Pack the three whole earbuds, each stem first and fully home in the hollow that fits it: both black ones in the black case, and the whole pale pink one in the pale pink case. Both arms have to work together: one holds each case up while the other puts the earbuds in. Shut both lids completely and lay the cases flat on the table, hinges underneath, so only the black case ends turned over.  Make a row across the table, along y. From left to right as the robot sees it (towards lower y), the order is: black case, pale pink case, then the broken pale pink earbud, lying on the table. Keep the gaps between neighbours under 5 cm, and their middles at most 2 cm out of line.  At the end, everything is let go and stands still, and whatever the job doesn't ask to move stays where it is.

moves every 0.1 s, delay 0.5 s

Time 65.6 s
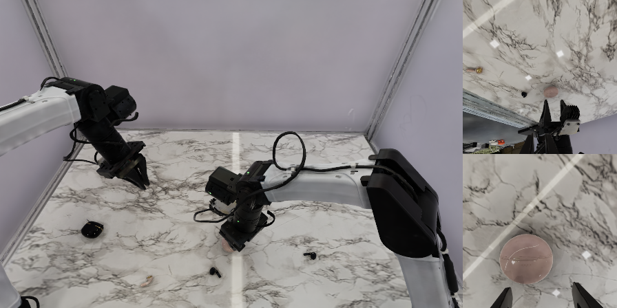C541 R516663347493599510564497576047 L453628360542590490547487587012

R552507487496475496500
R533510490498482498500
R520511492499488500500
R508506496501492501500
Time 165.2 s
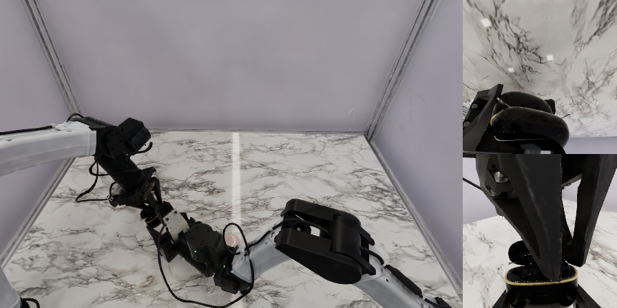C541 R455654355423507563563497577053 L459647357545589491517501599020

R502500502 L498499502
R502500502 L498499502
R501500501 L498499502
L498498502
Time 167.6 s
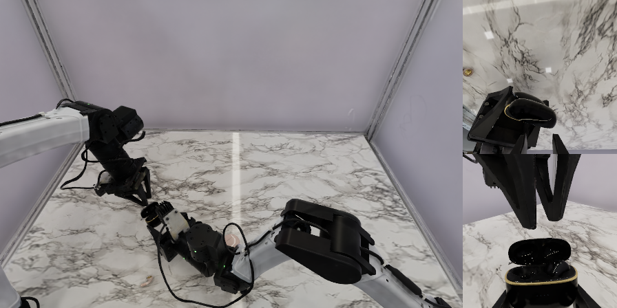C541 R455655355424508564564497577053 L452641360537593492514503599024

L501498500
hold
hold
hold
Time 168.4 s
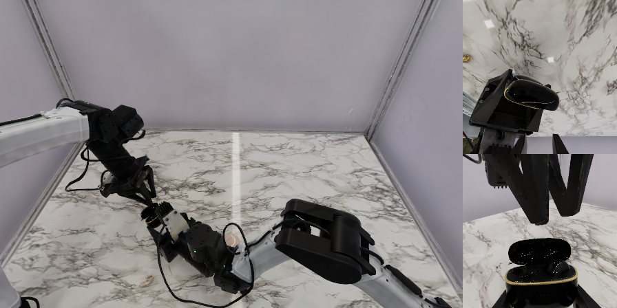C541 R455655355424508564564497577053 L455639359543590490516503599024

L499502500
R504499505
R508498510
R519497523501502501490
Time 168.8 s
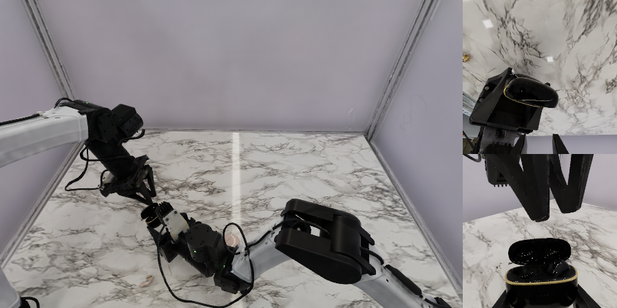C541 R455655355424508564564497577052 L455639359544589491516503599024

R529497533501503501490
R538498544501504501490 L505504496502505502500
R544498551501505501490 L511505491503510503500
R545498553501504502490 L525510479506523505500
R545498553502504502490 L537515469509534507500
R540498547502502502490 L550521459512546509500
R536498542502501501490 L558526455514554511500
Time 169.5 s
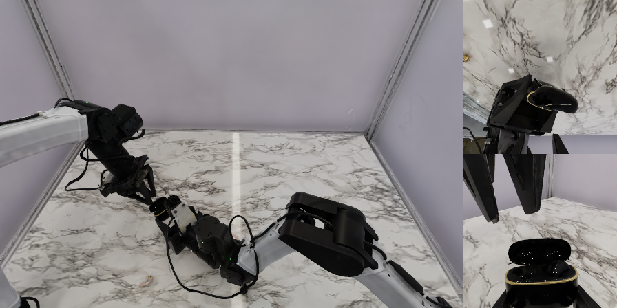C541 R463655364426509566566496575052 L455639359543590491515503599024

R536498541501501501490 L561529455516559512506
R538498544501501501490 L562530456518560513506
R537498543501502501490 L555528460517557512505
R535499541 L549526463517554512500
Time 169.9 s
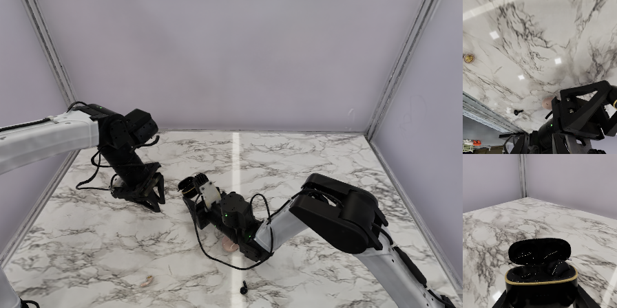C541 R479655384432508573573497568052 L465640350536592487540497592024

R523499529501500501490 L545528465516552513500
R511498519 L543530465516551514500
R500499508 L536532469513544514500
R494501502 L527533474511536513500
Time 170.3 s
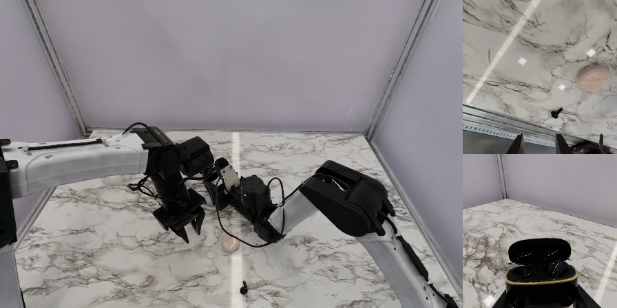C541 R492655399435508576576497565052 L488647333520597485585491553030

R493503500 L510528487507523511500
R494503501 L500522496505514509500
R495504501 L494515502503507507500
R495504501 L494510504502505506500
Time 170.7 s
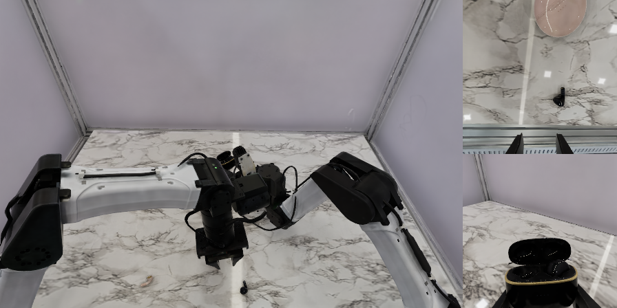C541 R500654408437507577578497563052 L506654321508599493600492505030

R496506501 L494509505502503505500
R498508500 L494509505501503505500
R499511499 L494510504501503505500
R500513498 L494510504501503505500
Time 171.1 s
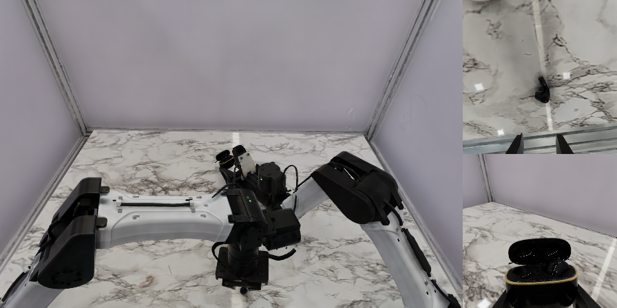C541 R500653408436506576576497564052 L511660316502600498599497487030

R500512499 L494509503501502505500
R500509499 L496506502501501504500
R499505499 L497501501
hold
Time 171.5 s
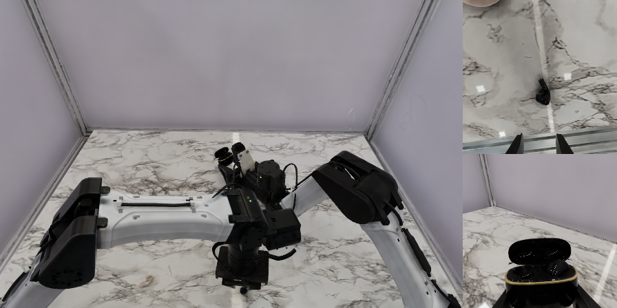C541 R499651408435505576576497565052 L511660316502600498599498486030

hold
hold
hold
hold
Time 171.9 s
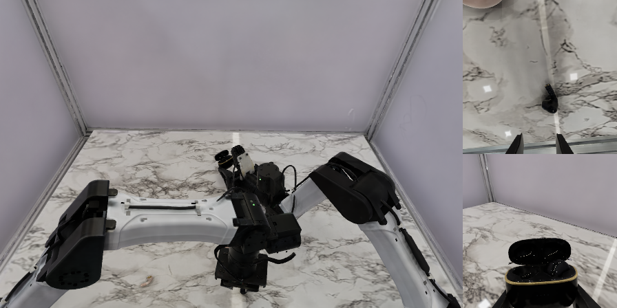C541 R499655408435507576576497565052 L509662317497600499599502484030

hold
hold
hold
L503501500
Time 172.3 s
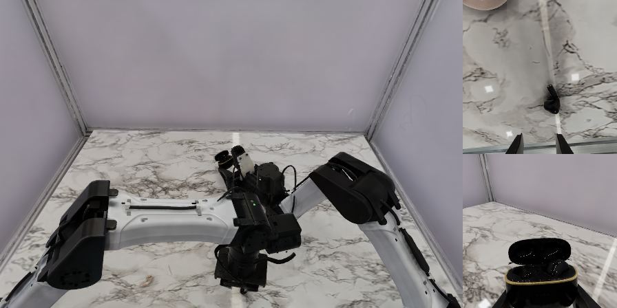C541 R499655408435507576576497565052 L509662317497600499599503484030

L505502501
L507505501
L509508502
L507516501
L506522501499499501500
L504523501
L504522501
L503523500
L502526499
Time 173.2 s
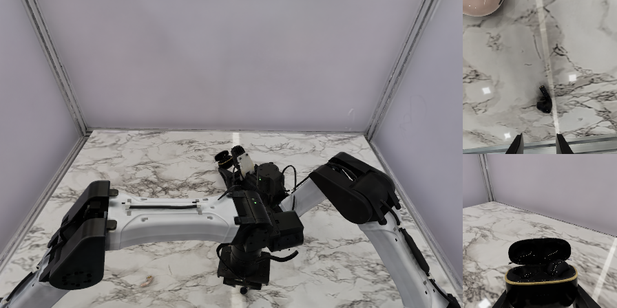C541 R499655408435507576576497565052 L511662317499600500599501484030

L501524499
L501521499
L500517499
L500515499
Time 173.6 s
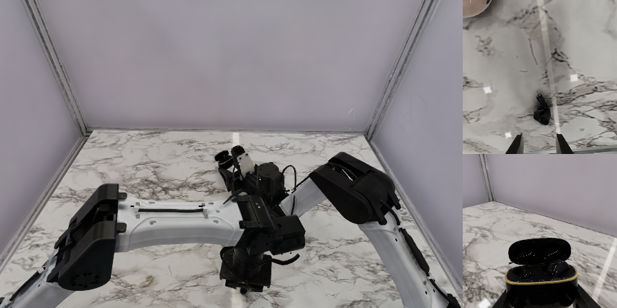C541 R499655408435507576576497565052 L512665318498600500599502484030

L499514499499499501495
L499512499499499501495
L499513499499499501495
L499513499499499501495
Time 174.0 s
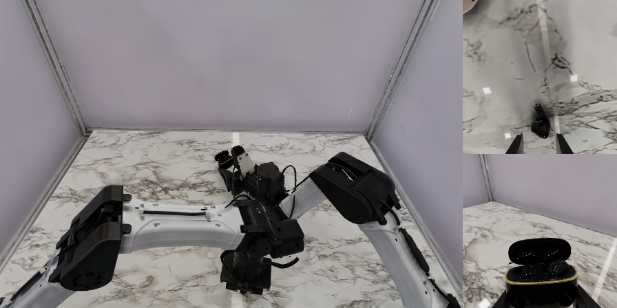C541 R499655408435507576576497565052 L512669318498600500599502484030

L499512499499499501495
L499508499499499501495
L500503499499499500495
L501499499499499500495
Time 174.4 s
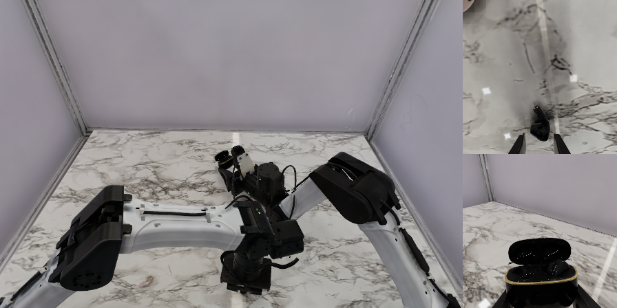C541 R499655408435507576576497565052 L512669318498600500599502484026

L500499499499499500495
L500499499499499500495
L500499499499500500495
L500499499500500500495
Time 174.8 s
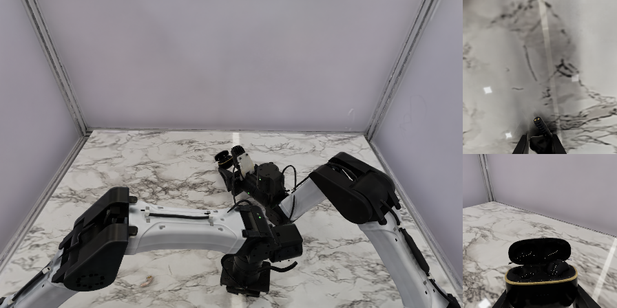C541 R499655408435507576576497565052 L512672318497600499599503484019

L501499499500500500509
hold
hold
hold
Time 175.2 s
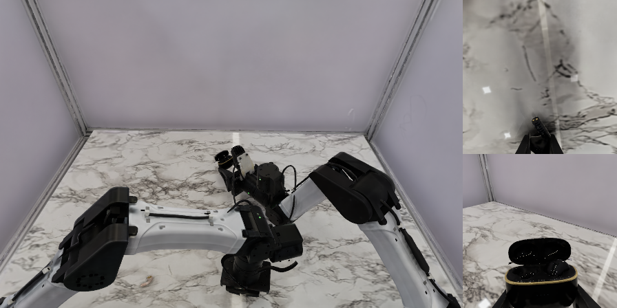C541 R499655408435507576576497565052 L512672318497600499599502485017

L501496501
L501493501
L496484503497496498500
L491476504494493496500
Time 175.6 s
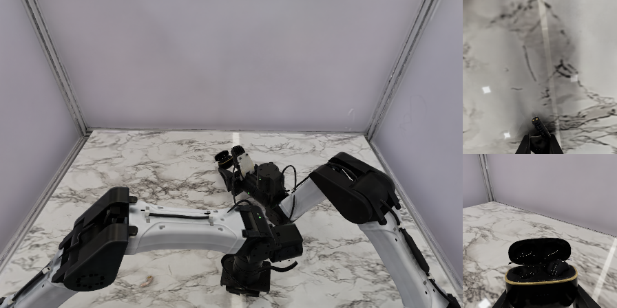C541 R499655408435507576576497565052 L512672318497600499599502485017

L481467508488486493500
L473457512483480489500
R497500495 L463440519476469482500
R493500490501499500490 L461429523471461476500
R484499478501496500490 L459425523466455472500
R476500467500493500490 L460426522463453470500
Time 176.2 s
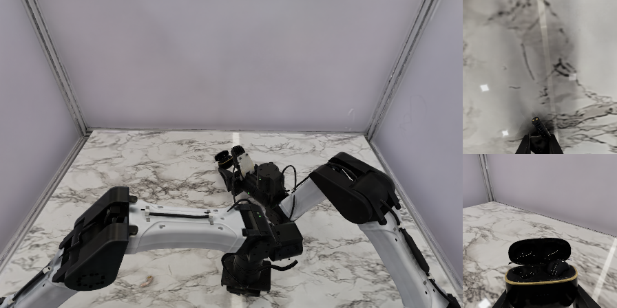C541 R499655408435507576576497565052 L511672318498600495599502489017

R466500453500490500490 L461431518461454469500
R462499444500488500490 L461435516460455469500
R460495441501487501490 L463444517463459470500
R460490441502488502490 L463450520466463472500
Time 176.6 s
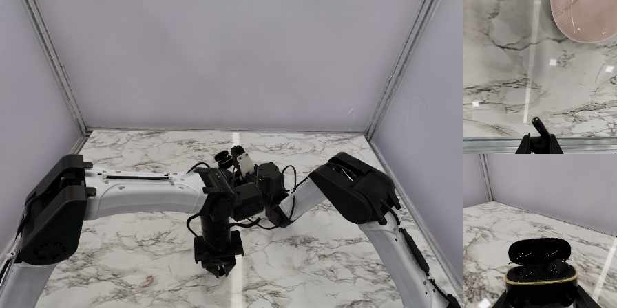C541 R498655407435507576576497565052 L495657326517595474596491527017

R458486439503487503490 L465462524474473476500
R457485436503486503490 L465471527480481480500
R458485437502487503490 L470481523488490486500
R460486440502487503490 L474490517492497490500
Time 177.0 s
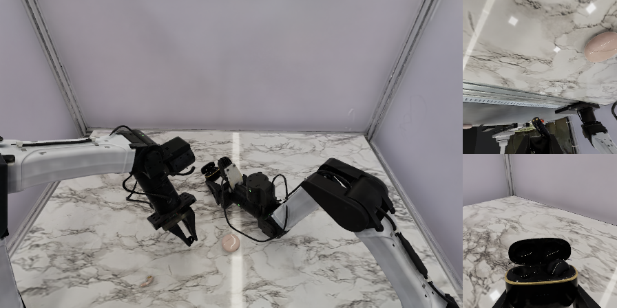C541 R486658392426510567567497574052 L479641335555575463565489575017

R465486448501489503490 L482496513497502492500
R468486456501491503490 L486498510499504493500
R476487469501494503490 L492499503500504494500
R482491478501496502490 L495498499500503494500
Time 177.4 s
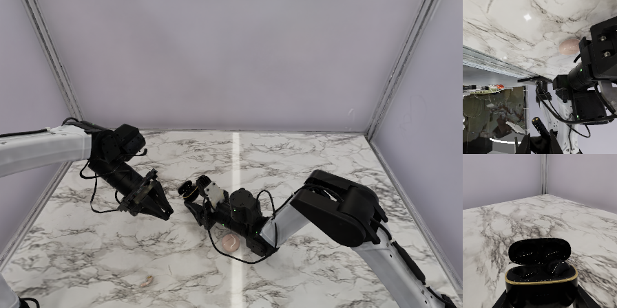C541 R471658373417509554554497584052 L466635347577556470538498592017

R491496489 L499494497501502494500
R497500497 L501492496501501494500
L501492496500500495500
L501492496499500495500
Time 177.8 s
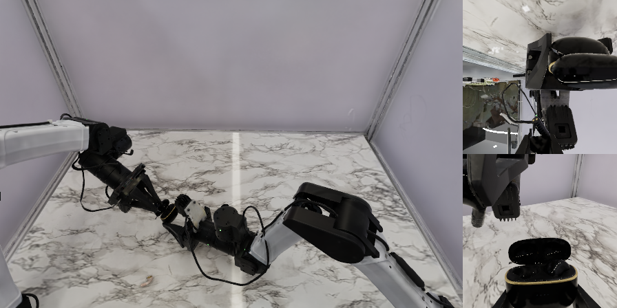C541 R460655357410507544544497590052 L460638352578554467538500592017

L501492496499500495500
L501492496500500495500
L501493496499500496500
L500494496
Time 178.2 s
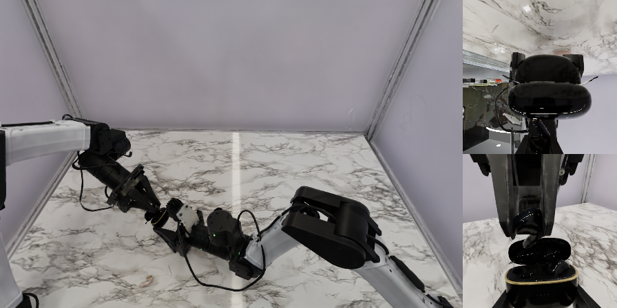C541 R458654354409506542542497591052 L460638352578554467540499592017

L499495497
L499496498
L499498499
hold
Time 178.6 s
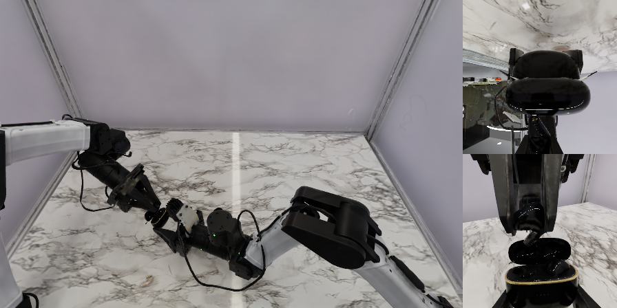C541 R458654355409506542542497591052 L460637352579551467540498592017

hold
hold
hold
hold
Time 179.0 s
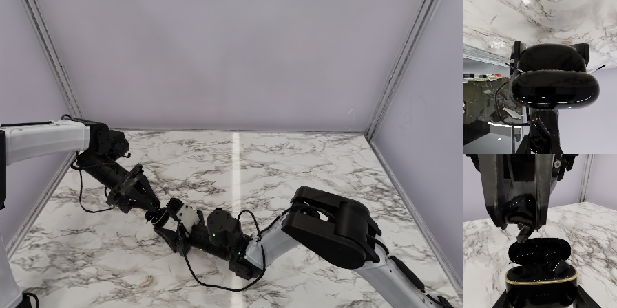C541 R458654355410506543543497590052 L460636351580550466540499592017

hold
hold
hold
L500503500
L500505501
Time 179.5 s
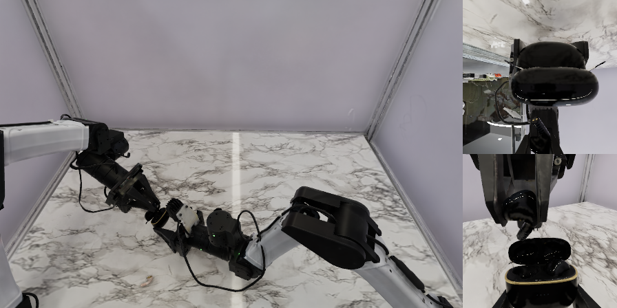C541 R458654355410506543543497590052 L460636351580550466540498592017

L499509502
L499512503
L499514504
L499516506
L498515508
L497514509
L494514509
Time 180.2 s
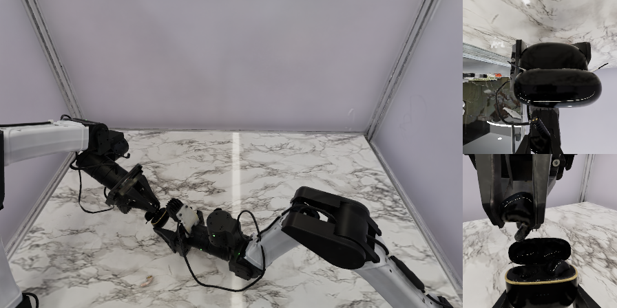C541 R458654355410506543543497590052 L460637351580549466540499592017

L493514509
L493512508
L494511507
L494510505
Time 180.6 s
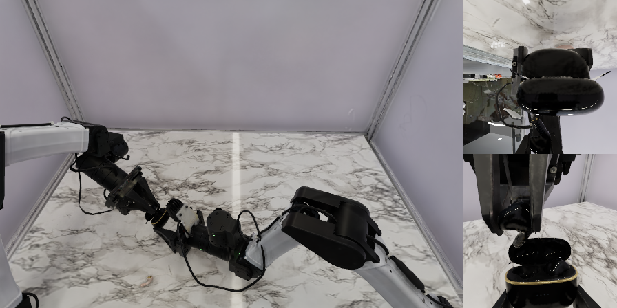C541 R458654355410506543543497590052 L459638351580549467540498592017

L494509506
L493508506
L493508507
L493508508
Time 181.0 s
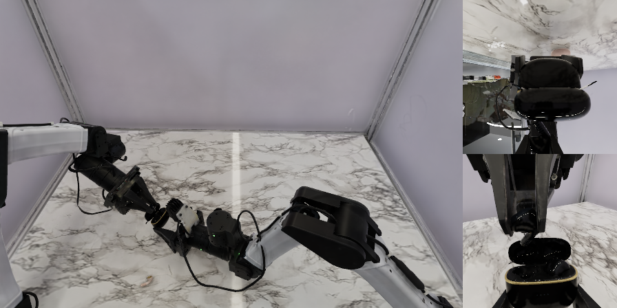C541 R458654355410506543543497590052 L458639352581549468539497592017

L493508508
L495508507
L496508506
L497507505
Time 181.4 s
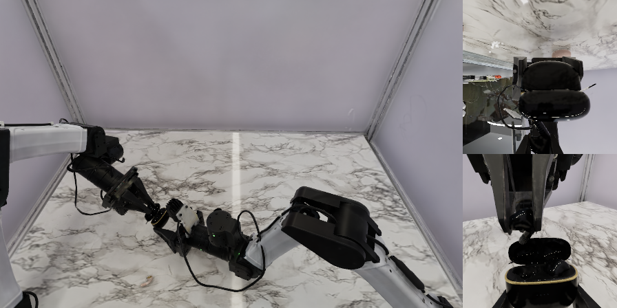C541 R458655355410507543543497590052 L456640352581548467539497592017

L497508505
L497508505
L498508505
L498507505
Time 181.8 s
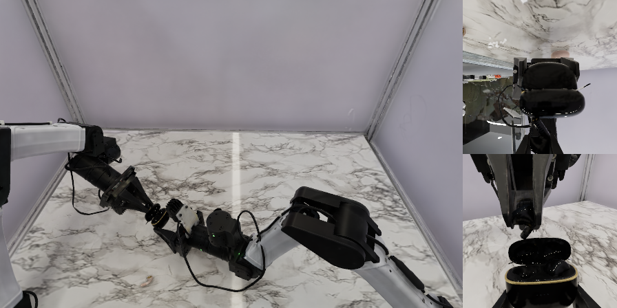C541 R458655355410507543543497590052 L455640353581548467539497592017

L498505503
R500498500 L499503501
R500497500
R500497500
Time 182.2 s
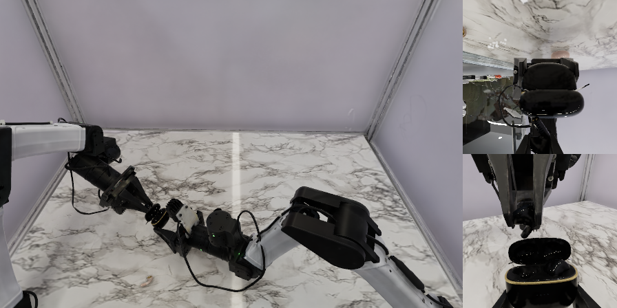C541 R458655355410507543543497590052 L454641354581548467539497592017

R500498500
R500498500
hold
hold
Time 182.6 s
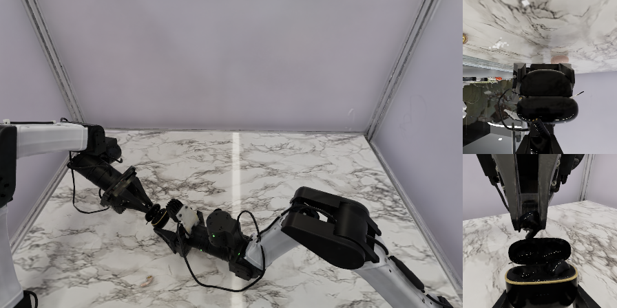C541 R458655355410507543543497590052 L454642355580550466540498592017

L501497500
L500496500
R500498500 L501493500
L501489500
L506487500501500499500
L510485498
L515487497
L518487497
L520491498
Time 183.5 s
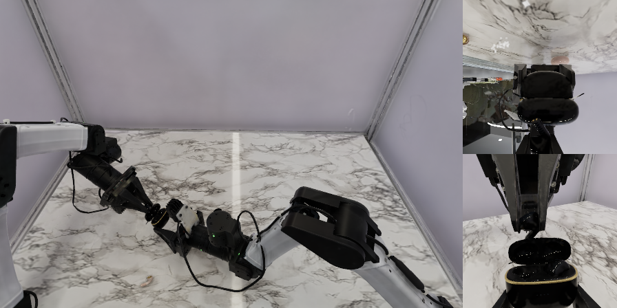C541 R458655355410506543543497590052 L454641355580550466540498592017

L519495499503500498500
L516497500503499498500
R500497500 L512501501503499497500
R500497500 L509503501503499498500
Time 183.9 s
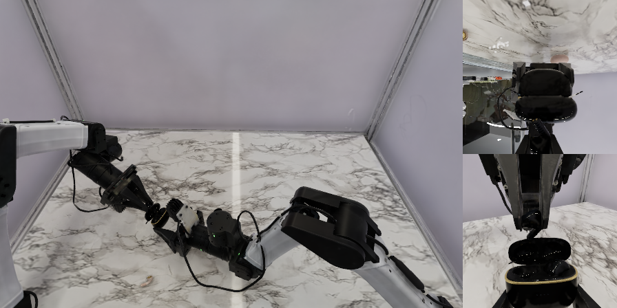C541 R458655355410506543543497590052 L455641355579550466539500592017

R500496500 L508505499502499498500
R500498500 L507503498
L507503498
L507504498
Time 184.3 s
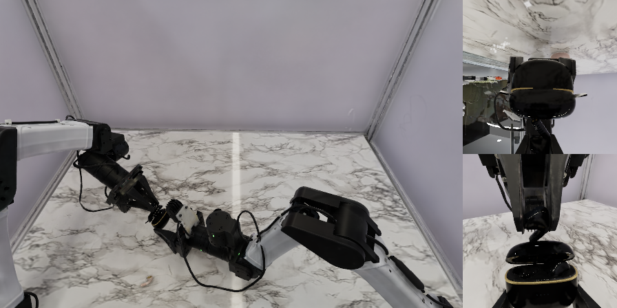C541 R458656355410508543543497590052 L459640355579551466540499592017

L507503497
L507503497
R500497500 L507502497
R500497500 L507501497
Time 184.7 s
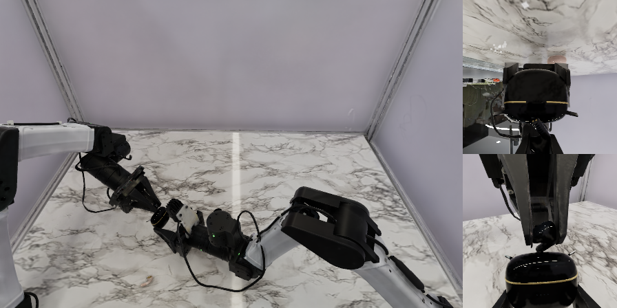C541 R458655355410507543543497590052 L459642355579551467539499592017

R500497500 L507501497
R500497500 L507501496
R500497500 L507500496
R500496500 L505499497
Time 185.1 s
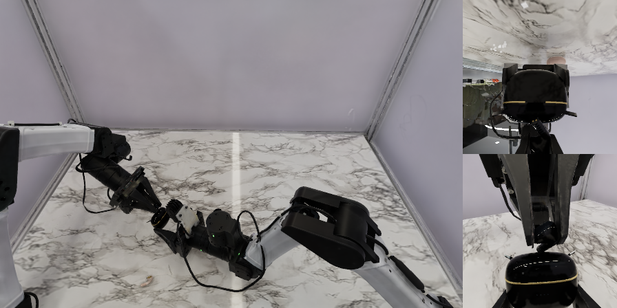C541 R458655355410508543543497590052 L459643355580551468538498592017

R499494500 L504497498
R499495500 L502497498
R499495500 L501497499
R499495500 L500497499
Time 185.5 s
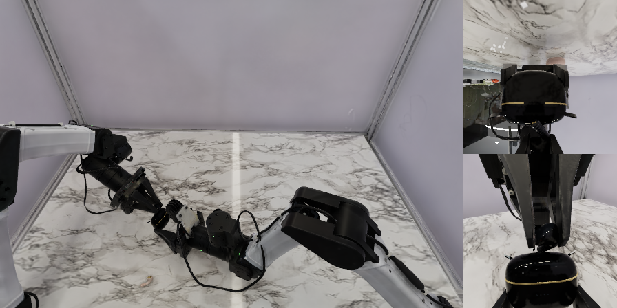C541 R458656355410508543543497590052 L460644355580551468538498592017

R499497500 L499498499
R499498500
hold
hold
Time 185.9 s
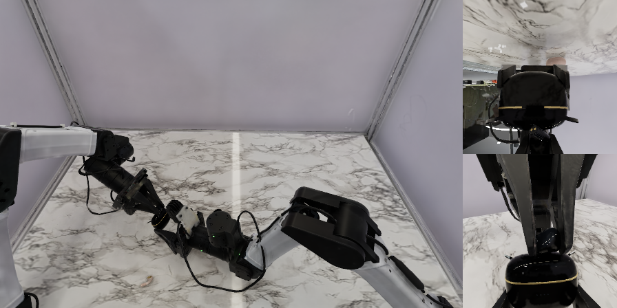C541 R458656355410508543543497590052 L461643355580551468539497592017

hold
L498498500
L498496500
L496492500
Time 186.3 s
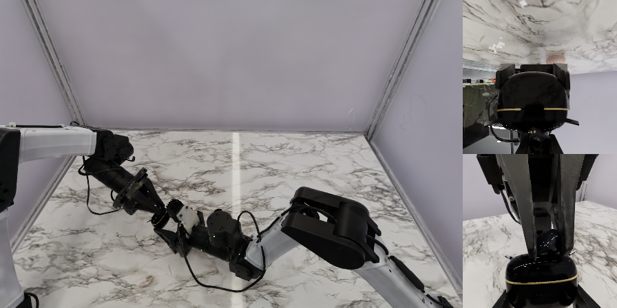C541 R458655355410507543543497590052 L461643355580550468539497592017

L494488501
L485484504
L477481508
R500503501 L465484513504499502500
R502508500499500497490 L455490515505499503500
R502510500498500496490 L452502513508502511500
R502510500498500496490 L453511511510505517500
R502510500498500496490 L461521508512509525500
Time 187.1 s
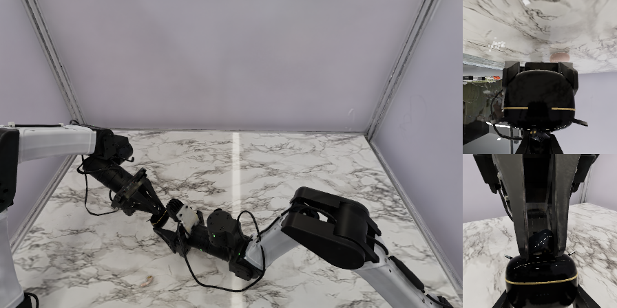C541 R458653355410504543542497590052 L460640353580549466540499592017

R502509500498500497490 L466527507514511530500
R502507500 L468532508517513536500
R502505500 L469535510521514541500
R502504500 L469536514523514542500
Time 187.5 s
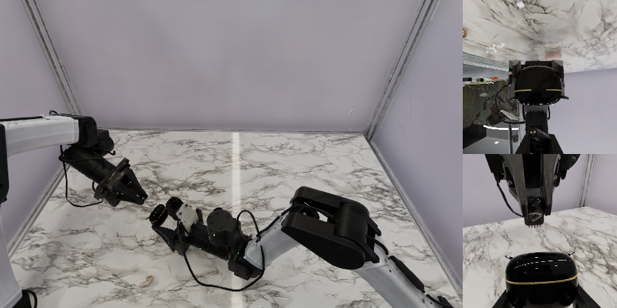C541 R457652355410503543542497590052 L448638358579554471537495593017

R502503500 L468537515523512541500
R502502499 L469541516519508535500
R501502499 L471543517517506530500
L477538519514503521500
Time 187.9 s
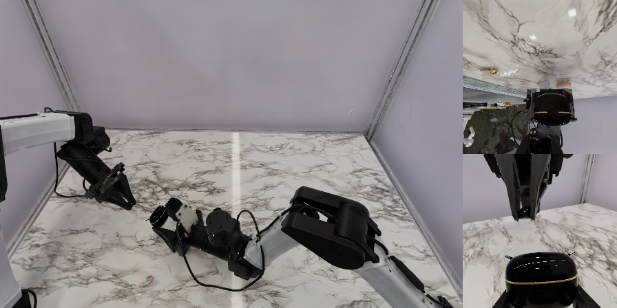C541 R457654355410506543542497591052 L441646357558576469549497587017

L483534519511501514500
L488526519509499509500
L490522517507499507500
L492517514505499506500
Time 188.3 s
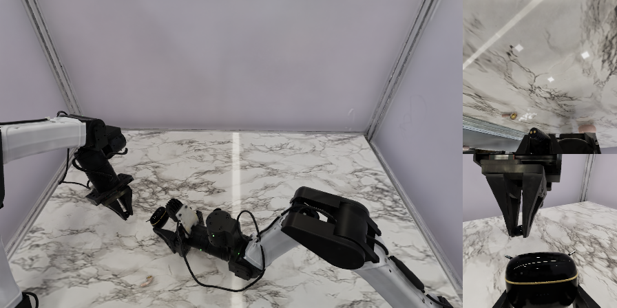C541 R458655354410507542542497591052 L436657357528593476561502579017

L492514511503499505500
L492511509502499505500
L492510508501499505500
L492509507501499505500
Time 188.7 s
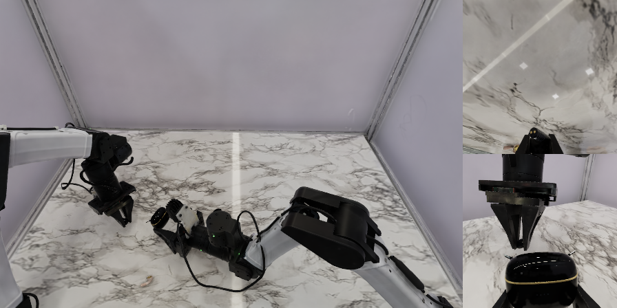C541 R458655354410507542542497591052 L434663358521596482562501578017

L492509507501499505500
L493508507501499504500
L495504506502499503500
L496501505
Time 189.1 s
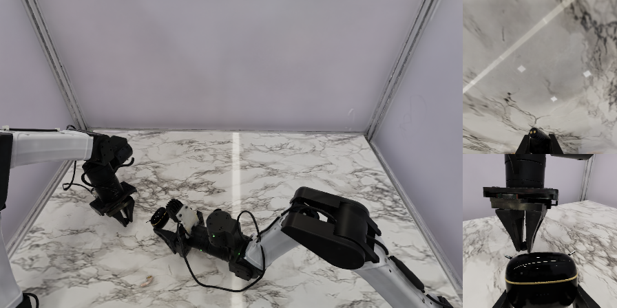C541 R458655354410507542542497591052 L434664359521597484562500578017

L498499503
L499498502
L500498500
hold
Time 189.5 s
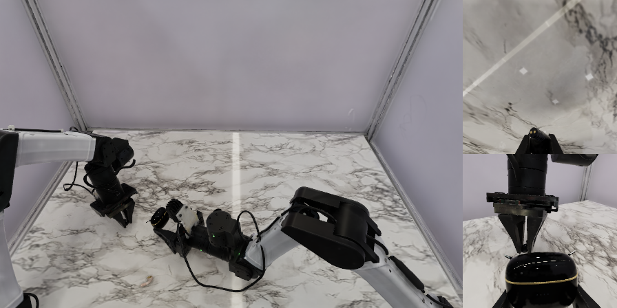C541 R458655354410507542542497591052 L433667360517597484562502578017

hold
hold
hold
hold
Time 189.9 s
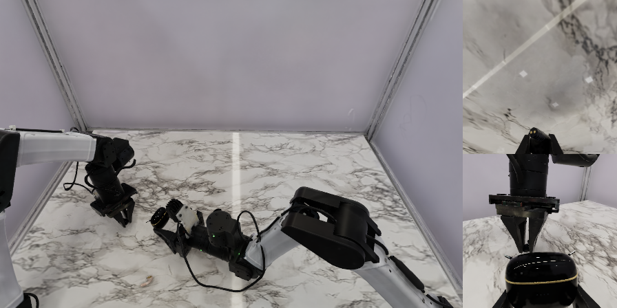C541 R458655354410507542542497591052 L432667361516598485562502579017

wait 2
L500500500
L500502500
L500505500
L500508500
L500509499
L500512499
L500513499
L499513499
L499512498
L499512498
L499511498
L499510497
